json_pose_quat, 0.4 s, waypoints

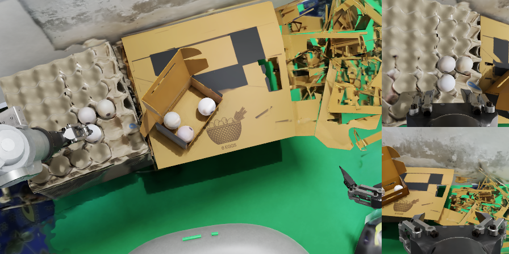R 298 -336 381, 78 21 -60, 25 -97 -1, 97. L 446 250 263, 28 -29 -92, 24 -90 36, 51. Camera 153 32 1382, 25 -3 -97, -12 -99 0
{"right": {"position": [0.298, -0.336, 0.381], "rotation": [0.060, -0.886, -0.112, -0.445], "gripper": 0.097}, "left": {"position": [0.446, 0.250, 0.263], "rotation": [0.168, 0.968, 0.144, 0.117], "gripper": 0.051}}

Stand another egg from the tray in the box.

{"left": {"position": [0.465, 0.234, 0.207], "rotation": [0.193, 0.962, 0.150, 0.124], "gripper": 0.052}}
